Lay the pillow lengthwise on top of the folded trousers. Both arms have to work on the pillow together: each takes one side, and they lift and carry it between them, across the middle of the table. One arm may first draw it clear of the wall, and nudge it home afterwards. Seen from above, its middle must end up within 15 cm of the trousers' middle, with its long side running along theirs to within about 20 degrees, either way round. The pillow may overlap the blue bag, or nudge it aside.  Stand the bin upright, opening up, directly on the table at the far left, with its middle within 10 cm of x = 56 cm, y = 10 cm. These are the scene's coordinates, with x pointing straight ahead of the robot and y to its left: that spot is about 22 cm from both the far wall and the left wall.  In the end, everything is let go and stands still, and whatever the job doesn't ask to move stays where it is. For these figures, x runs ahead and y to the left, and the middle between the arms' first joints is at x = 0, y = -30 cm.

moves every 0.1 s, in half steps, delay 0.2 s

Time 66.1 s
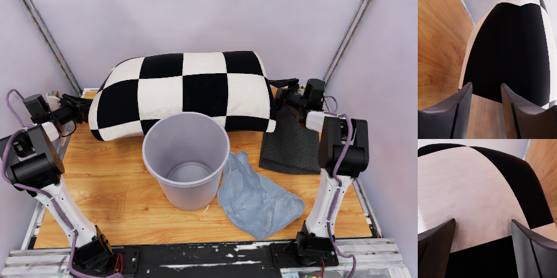C555 R559671432444520581486594468065 L404674420552520583516402514032

R494434456524498497500 L616502554498534492500
R504428450526504497500 L627496558498534492500
R508424448528506495500 L638494555498534492500
R500426450528504495500 L630494546498532492500
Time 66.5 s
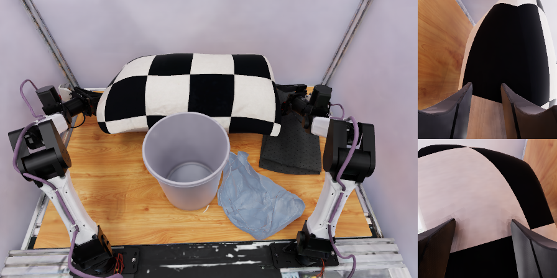C555 R566672428452522585484593467065 L410676428557521579516402514032

R503424442528506493500 L636496539498532492500
R507426436528508493500 L643498533498534492500
R501432438526504493500 L637496525498532492500
R503430434526504493500 L641494517498534492500
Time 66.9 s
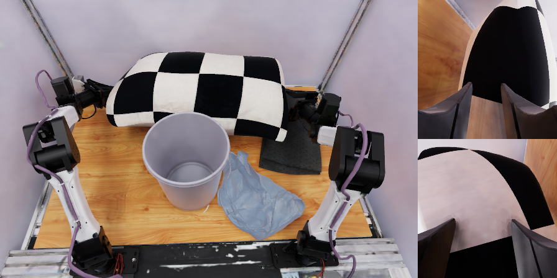C555 R574672420465522591481594470065 L419677436561521576517402514032

R505430432526504493500 L644494507498534492500
R504436424526504493500 L642490505498536492500
R506436422526506493500 L648492501500536492500
R508438422526508491500 L650492499500536492500
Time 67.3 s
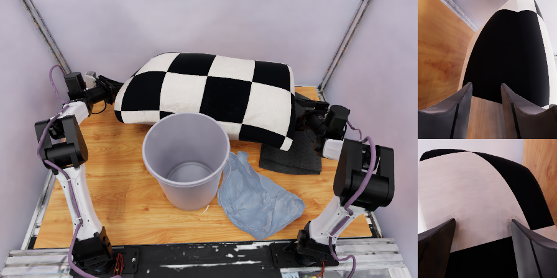C555 R581671409477522595479594473065 L428678441565522573518402513032

R505442428524506491500 L646494493498536492500
R506446426522504491500 L650494493498536492500
R506448426522504493500 L653494491500536492500
R506454420520502493500 L655496489500536494500
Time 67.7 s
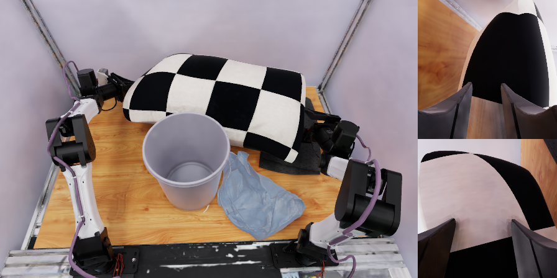C555 R588670397490521597478595478065 L438679444570522568518402512032

R495458442518496495500 L635496484500532494500
R493462442518496495500 L635496482498532494500
R493472438514496495500 L637498480498532494500
R496482422512498495500 L649500481500536492500
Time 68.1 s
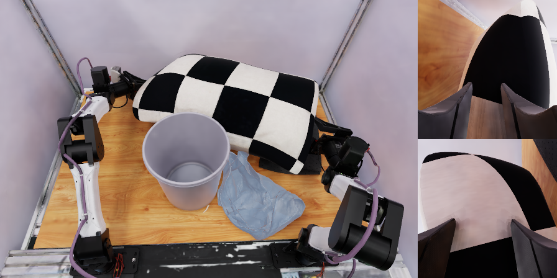C555 R593668386501517599478596483065 L448680446573522564519403512032

R491474441512494495500 L635500476500532492500
R486480449512492497500 L625506472500530492500
R480492453510488496500 L618510470500530494500
R476512459508484498500 L606520467502528494500
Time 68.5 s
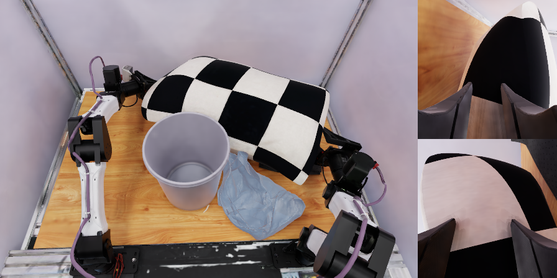C555 R598669375511515598479597487065 L458682446577522560519403511032

R473518473508480498500 L598530467502526494500
R468524490510476496500 L580540468502524494500
R462520498512472495500 L570546467504522492500
R462506500516472493500 L570546467504522492500
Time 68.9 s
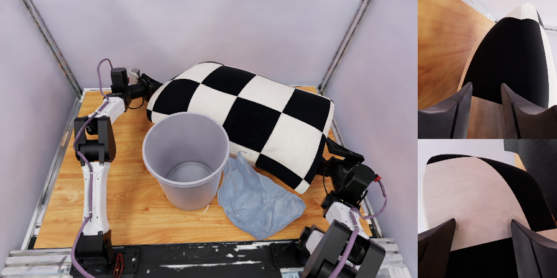C555 R600677369516519597475596485065 L463686446578523558520403512032

R464486502521474489500 L568546467504522492500
R464472504525472487500 L568534469504522494500
R464472504525472487500 L568528469506522494500
R464476504521474489500 L568528467504522494500
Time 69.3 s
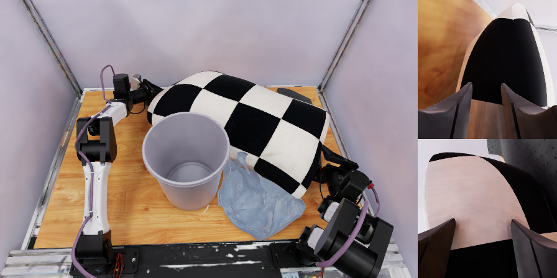C555 R600684368515521597473595483065 L463693446578523558519403512032

R464482502518474491500 L568530467504522494500
R464488500514476493500 L566536467502522494500
R464494500512476493500 L566538465500522494500
R464498498508478494500 L566540465498524494500
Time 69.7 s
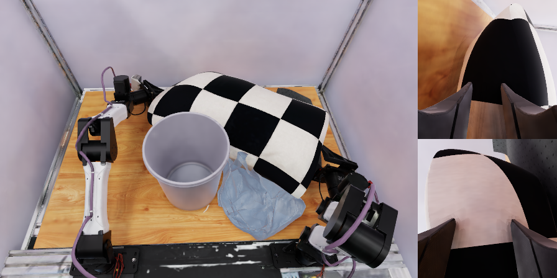C555 R600684369514516598476596488065 L463694446578521558519402510032

R464500496506478496500 L566538463496524494500
R466500496504478498500 L566534463496524494500
R466502496502478498500 L566530463496524494500
R466504496500480500500 L566526463496524494500
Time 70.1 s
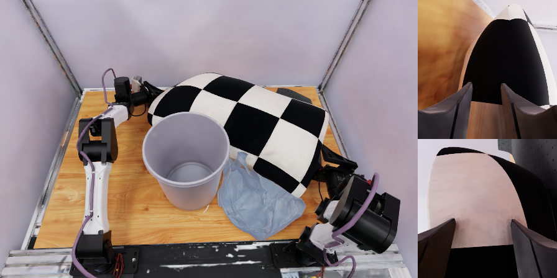C555 R600684369513512598479597491065 L463696446578521559519402509032

R466504494500480500500 L566526463496524494500
R466504494500480500500 L566526463496524494500
R466504494500480500500 L566526463496524494500
R466504494500480500500 L566526463496524494500
R480508495500480500500 L539530476496524494500
R496512496500480500500 L512534491496524494500
R494512498500480500500 L515534489496524494500
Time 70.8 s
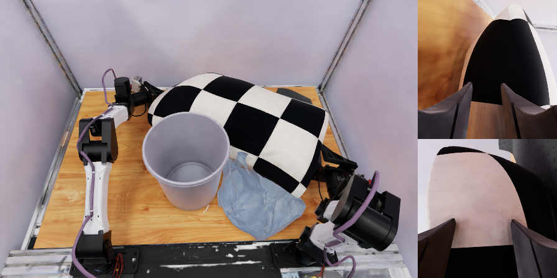C555 R600684369513511598479597492065 L463696446578520559519402509032

R515504489500482498500 L488532497494518496500
R537492480502486494500 L460530508492512498500
R537490482502488494500 L459528510492510498500
R537454486500492492500 L446496493504504510505
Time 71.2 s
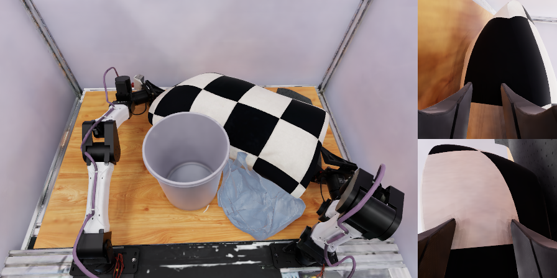C555 R600685368507512599477597490065 L464696448583518553518402506032

R526418493498492490500 L431472473511496521505
R528394505497490476490 L418442458522490533506
R531404516492492468490 L410390456538486540500
R527454527477492471485 L412360456548486548505
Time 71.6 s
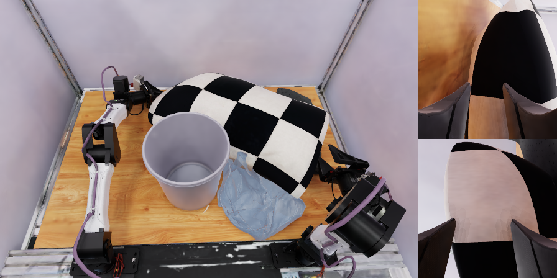C555 R605670366502503600488599497062 L459699444585522548522403506037

R527486531471492473491 L416366452550484552500
R524488533474492467486 L425398442539482556505
R520472535480490459491 L427436432529480555500
R520466535482490455486 L423456428521478557500
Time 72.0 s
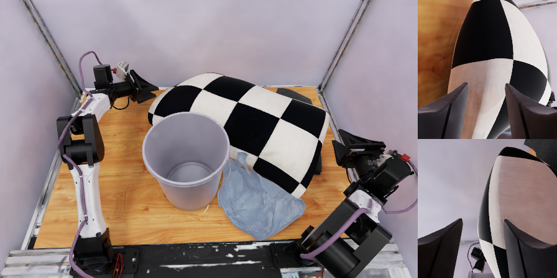C555 R608659370498507600504600493047 L452676436580525555538409486042

R520464535484490453491 L419458428521476559500
R519484523486496465494 L419458432519476557505
R519504513487500477500 L423456436520478553505
R518522503488506489500 L432470449514480545500
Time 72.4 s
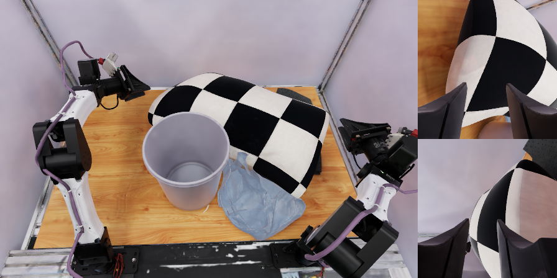C555 R609650376492511599526596491032 L446664424570533563559423476045

R520520503490506496500 L438478447512480545500
R520512503492508496500 L443484443508480544500
R520510505494508496500 L449488445506482540500
R518506503496506496500 L463478440508484542500
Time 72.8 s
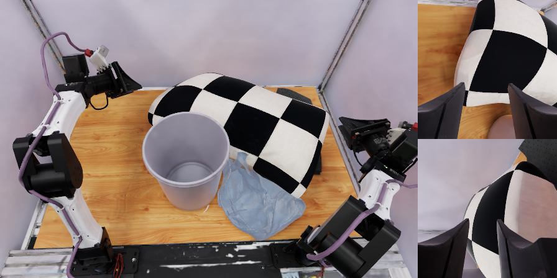C555 R608651376491515598531594488032 L440654414559539571575441470049

R514498503 L479474437508486544500
R510496502 L489484435504488542500
R506496500 L509486436500492542506
L521492437498494540506
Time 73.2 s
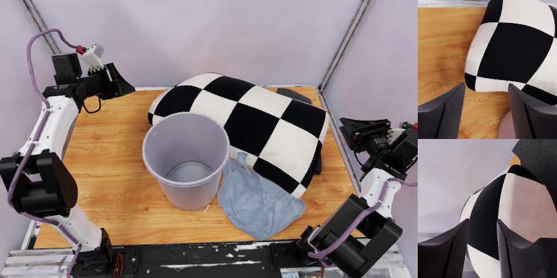C555 R610652377494517598532594486032 L439646405549542576585458469049

L527500437496494542500
L512510453494492534500
L512510455494492532500
L514510455492490532500
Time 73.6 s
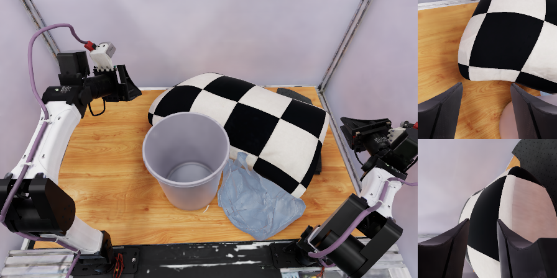C555 R610652377494517598532593486032 L447640396546546576589471464054

L528506449492492536500
L522502459495492530500
L514490457499492528500
L510484454503490528500
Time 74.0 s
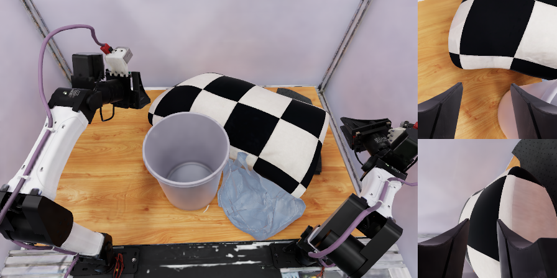C555 R610652377494517598532593486032 L457640387543555572590482460054

L516482449505490528500
L514482455505492524500
L498488462505488518500
L483498469503484514500
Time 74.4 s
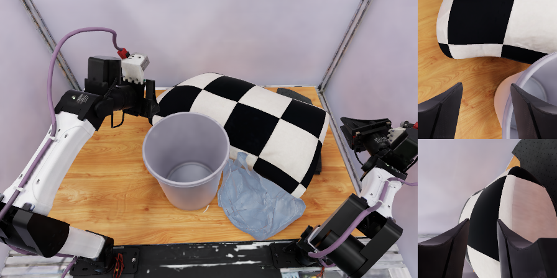C555 R610651377494517598533593486032 L465638378541558570589491456054

L483504471501482512500
L487514471500484510500
L485524477498484510500
L483530485496484508500
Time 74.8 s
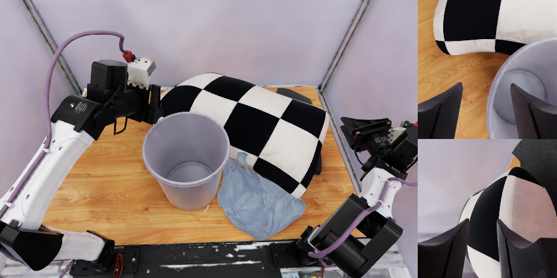C555 R610651377494517598533593486032 L466635373539557573590495456054

L482528489496484508500
L484522491496486506500
L484520491498486506500
L484520491498486506500
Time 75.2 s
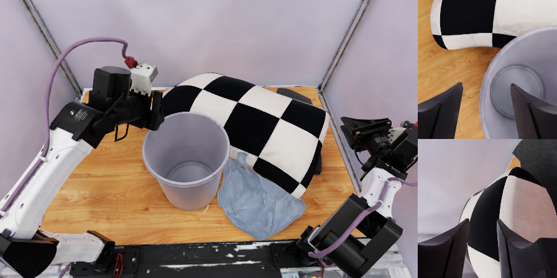C555 R610651377494517598533594486032 L467636369537558573590496457054

L484522495498486508500
L482520501498486506500
L482520505496486506500
L480522507496486506500
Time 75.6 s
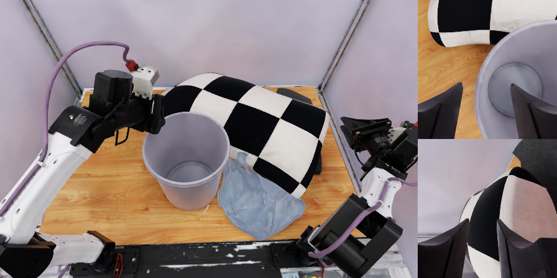C555 R610651377494517598533594486032 L468636366537557573590497456054

L480520507496486506500
L480518509498486506500
L482518507498488506500
L488514507498492504500
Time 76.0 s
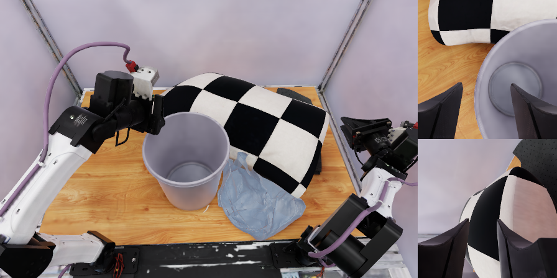C555 R610651377494517598532594486032 L467637366535558573591497459054

L492506506
L496502504
hold
hold
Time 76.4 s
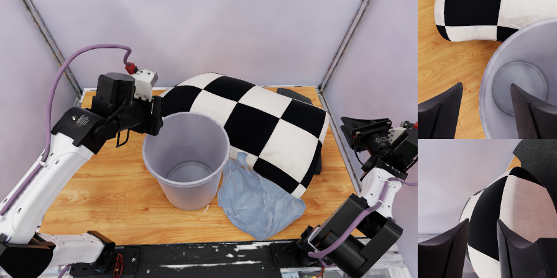C555 R610651377494517598532594486032 L465639366532559574592498462054

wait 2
L502520502
L502540504
L504536504
L504524506506500496500
L506504510512500493500
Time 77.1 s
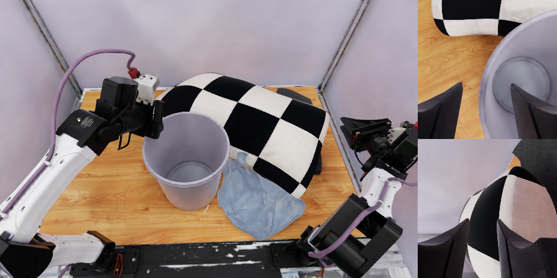C555 R610651377494517598532594486032 L465647366530565570592499462054

L505504512514500493500
L506496510512500495500
L505492512512500495500
L505492512512500495500
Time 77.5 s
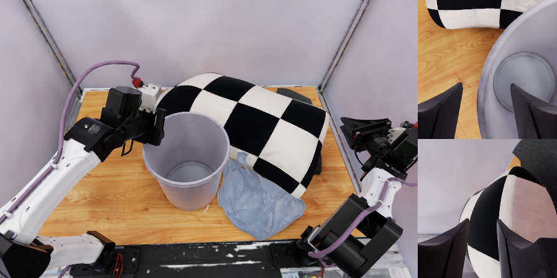C555 R610651377494517598532594486032 L465652365530564571592499462054

L503496512510500494500
L504498510510500494500
L504494510510500494500
L504496510510500494500
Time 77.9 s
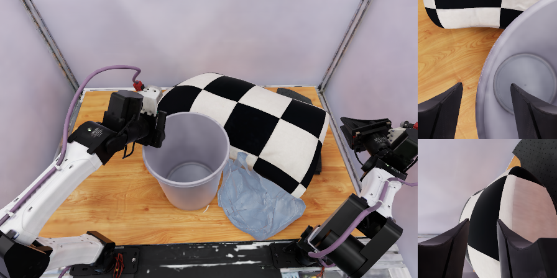C555 R610651377494517598532594486032 L465654366530564571592499462054

L504490510510500494500
L504484510510500494460
L504480508510500494460
L502480508508500494460
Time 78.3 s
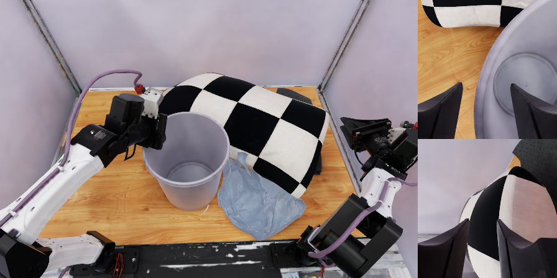C555 R610651377494517598532594486032 L465656366530563571592499462044

L502482506508500496484
L502484506508500496488
L498488510508498500489
L496488510508498500489
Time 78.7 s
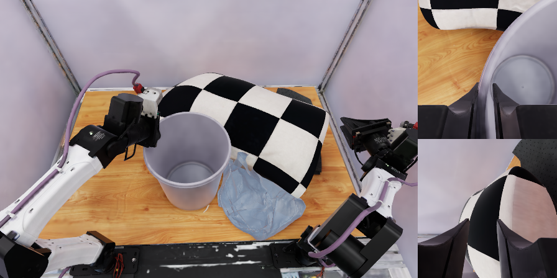C555 R610651377494517598532594486032 L466655366532562572592496462012

L498488510508498502489
L498488510508498502490
L498490510506498502490
L498490510506498502490
L498490510506498502490
L498490510506498502490
L498490508506498502490
L496492508
L496494506
L496494506
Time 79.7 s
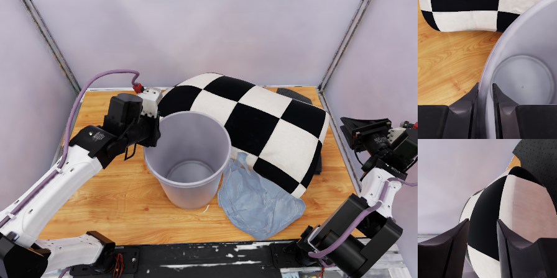C555 R610651377494517598532594486032 L466655366532561572592497462012

L498496504
L496496504
L496496504
L490458504
L486422499502496500490
L458420492500486500490
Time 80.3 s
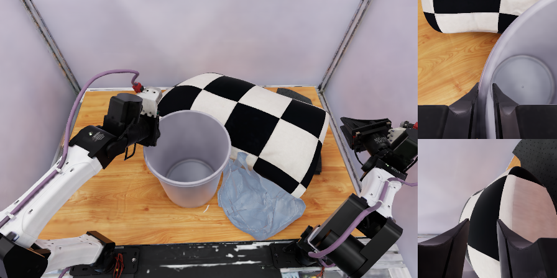C555 R610651377494517598532594486032 L466654367531560574593498462012

L435448477494480496490
L432486467486476491491
L432498455485478485491
L436496447487480481491
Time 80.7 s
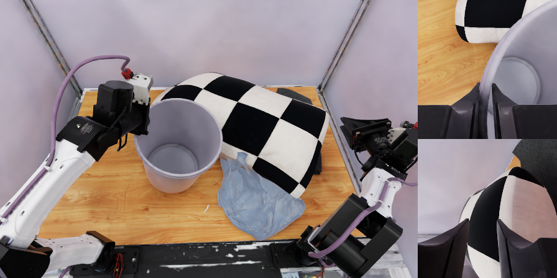C555 R610651377494517598532594486032 L455643371516556581596508475010

L446496449489482477491
L444504449489480475491
L446514451487478475491
L454524454485480475491
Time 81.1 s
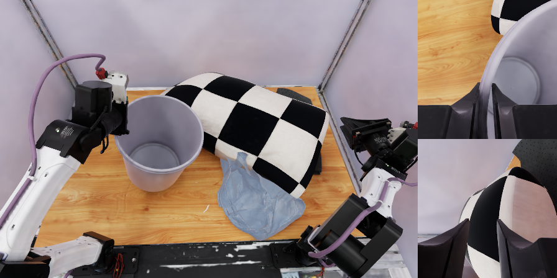C555 R610651377494517598532594486032 L441639368503554584599510490010

L452524456485480475491
L450522456487478473491
L456520458489480473491
L456520460491480472491
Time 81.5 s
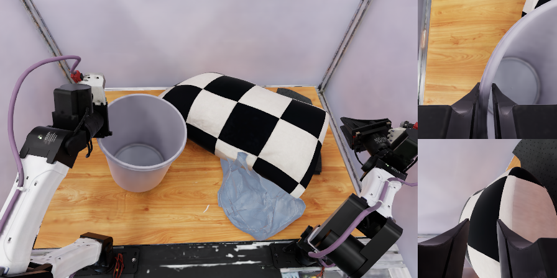C555 R610651377494517598532594486032 L427640365489555583599510507010

L458522462493482472491
L464522464493484472491
L465522480493488472491
L468520498495494472491
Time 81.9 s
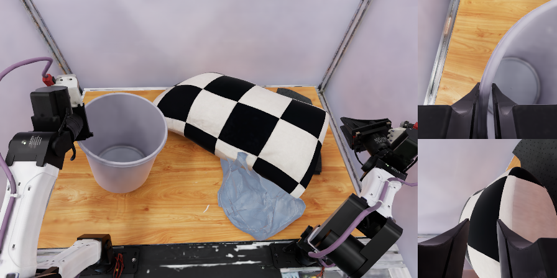C555 R610651377494517598532594486032 L411639361472555579596511526010

L478520509497498472491
L482518535497504472491
L489508560503512472491
L495496572509516472491
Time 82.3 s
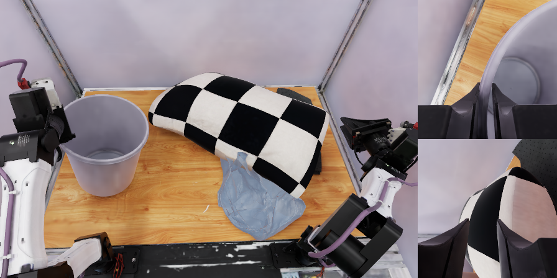C555 R610651377494517598532594486032 L399642359463559572592512538010

L490488580513516475491
L488486582513516477491
L490484578513516477491
L486486581513514477491
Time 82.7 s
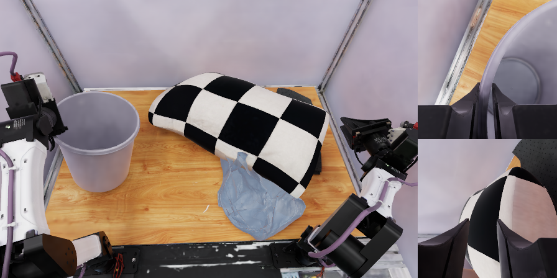C555 R610651377494517598532594486032 L391644368463561571592510539010

L484486581513514477491
L488486576513514477491
L494488584513514477491
L500492590513516477491
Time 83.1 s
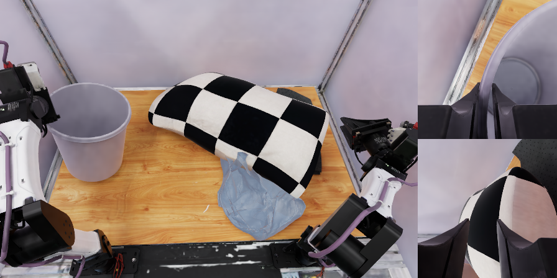C555 R610651377494517598532594486032 L383644377463561570591510540010

L508494588511516477491
L514498595511518477491
L519502597511518477491
L526504591509518476491
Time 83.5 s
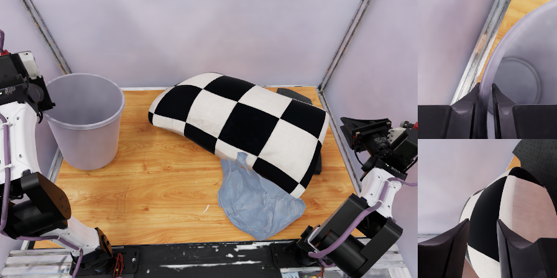C555 R610651377494517598532594486032 L376644390463560571592510539010

L530510596509518476491
L531514598507520474491
L538516594505520474491
L535526596503520474491
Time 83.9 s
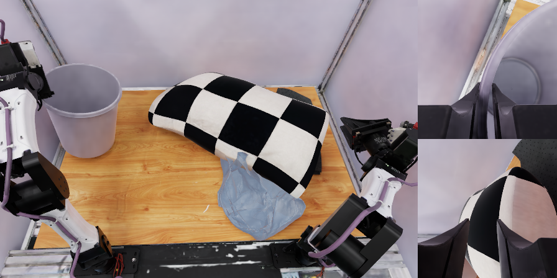C555 R610651377494517598532594486032 L372643402463558573592510538010

L536534586501520472491
L536540576499520472491
L542542550495518470491
L539554526493518470491
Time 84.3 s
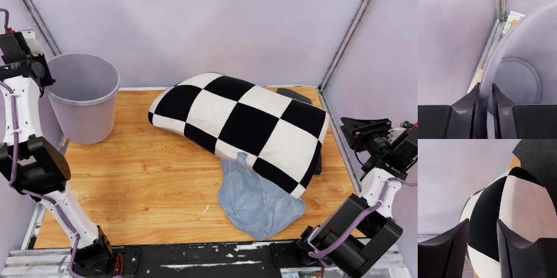C555 R610651377494517598532594486032 L368643416464554576593510536010

L536562508491518470491
L532568502491518470491
L532574502491518470491
L530578501491518470491
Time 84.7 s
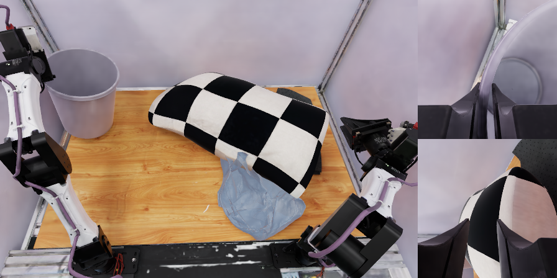C555 R610651377494517598532594486032 L367643419465553577593510536010

L534578500489518469491
L536578500489518469491
L536580502487516471491
L534582500487516471491
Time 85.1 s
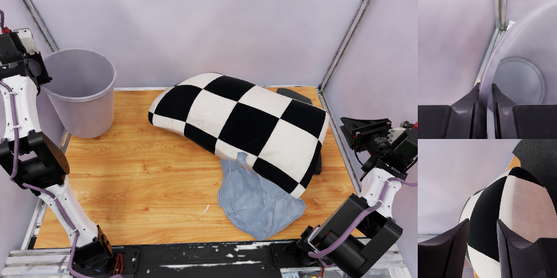C555 R610651377494517598532594486032 L364645419467552579593508535010

L536582498485516473491
L538580498485514473491
L542580500483516473491
L540580500483514473491
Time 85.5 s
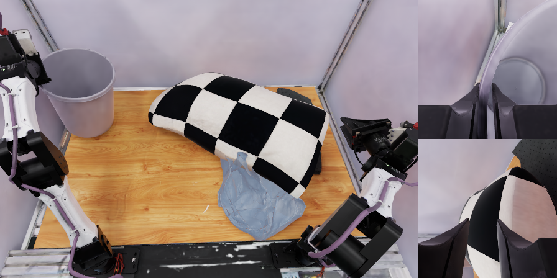C555 R610651377494517598532594486032 L363645419467551579594507534010

L538580498483514473491
L540580500483514473491
L540580500483514473491
L540580500483514473491
L538580500483514473491
L540546500483514473491
L542510502483514473491
L564488505483514473491
L590468500487514475491
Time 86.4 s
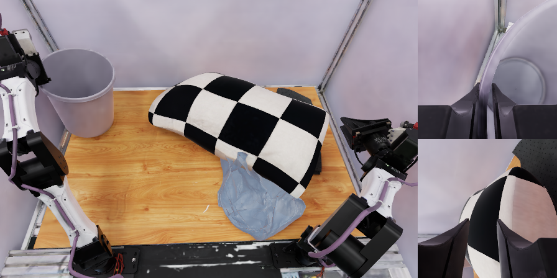C555 R610651377494517598532594486032 L363645420468552579594507534010

L609472491489514473491
L615484489491516472491
L606498493495516470491
L588512492496512468491
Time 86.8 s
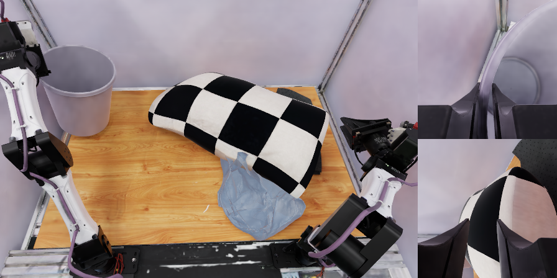C555 R610651377494517598532594486032 L368639421466555577594511534010

L576512492498510468491
L572500491499510470491
L572494493501510470491
L578492496503510470491
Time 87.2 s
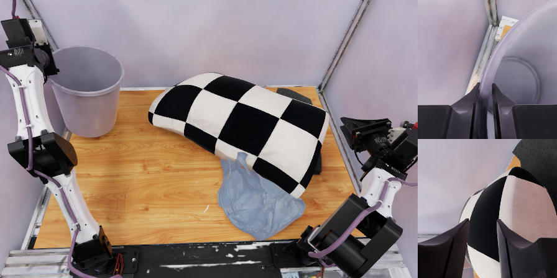C555 R610651377494517598532594486032 L372641422467558575594511533010

L578488498505512470491
L572488499505512470491
L564488495505512470491
L558488493505510470491
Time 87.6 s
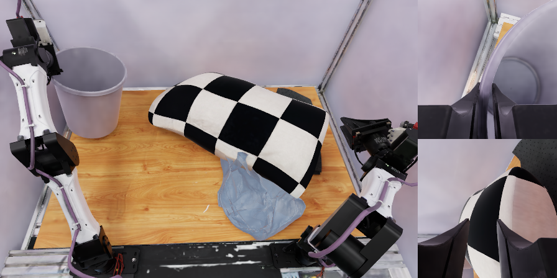C555 R610651377494517598532594486032 L375641422467559574594512533010

L556490495505510472491
L556490497505512472491
L556490497505512472491
L556490497507512472491
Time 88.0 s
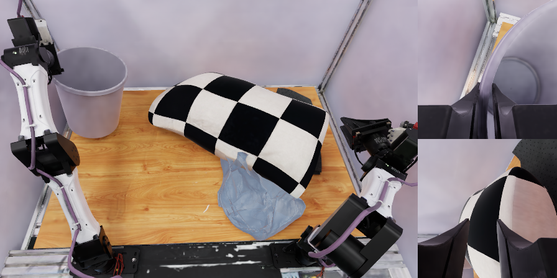C555 R610651377494517598532594486032 L375641421467559574594511533010

L552490502507514474491
L544492504507514478491
L536490502505512484491
L524486501506510490491
